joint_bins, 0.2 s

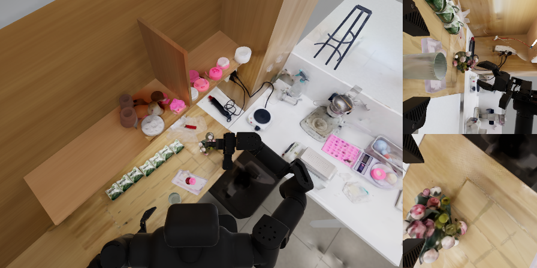R joints -57 -46 58 -99 41 -41 80, 496 -140 99, 35 8 -93, 2 99 10, 108. L joints 78 44 -3 -121 4 -45 5, 140 152 110, 81 -57 -16, -58 -82 0, 92. Camera 64 -39 1214, 41 0 -91, -2 -100 -1

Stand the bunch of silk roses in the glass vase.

120 149 133 151 115 130 142 255 128 128 128 128 128 128 128 218
